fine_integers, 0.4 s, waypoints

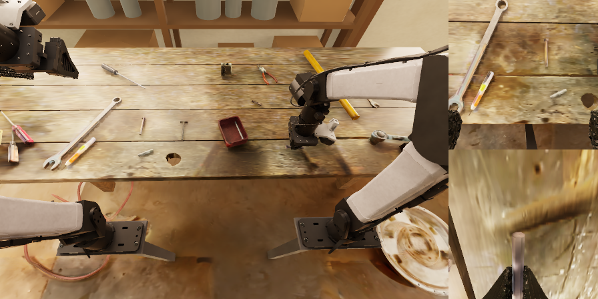R 265 -246 23, -2 0 -100, -100 6 2, 10. L 274 352 300, 45 -1 -89, 0 -100 1, 94. Camera -83 1 556, 54 -2 -84, -2 -100 1
26549,-24641,2302,21439,-22769,-132,1000,27417,35151,30012,30472,-11,7182,9400

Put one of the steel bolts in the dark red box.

29437,-16197,9438,29053,-12200,146,0,27411,35146,30018,30470,-12,7183,9400
